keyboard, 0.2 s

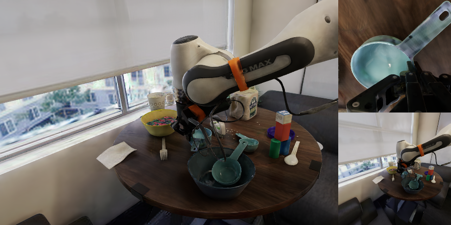R 40 372 640, 1 98 21, -90 10 -43, 4. Camera 423, -3 39 92, 100 9 0

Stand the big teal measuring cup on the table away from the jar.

> x4
